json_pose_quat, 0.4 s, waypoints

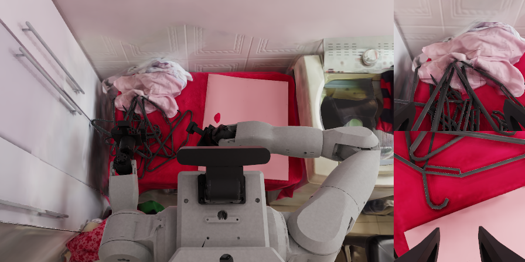R 390 37 140, 21 36 -91, 89 -45 2, 40. L 461 334 160, 92 1 -39, 1 -100 0, 89. Camera -14 39 1339, 35 2 -94, 0 -100 -2
{"right": {"position": [0.390, 0.037, 0.140], "rotation": [0.101, -0.831, -0.513, -0.188], "gripper": 0.040}, "left": {"position": [0.461, 0.334, 0.160], "rotation": [0.002, -0.832, -0.004, -0.554], "gripper": 0.089}}

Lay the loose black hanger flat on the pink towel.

{"right": {"position": [0.355, 0.106, 0.121], "rotation": [0.115, -0.788, -0.586, -0.152], "gripper": 0.039}}
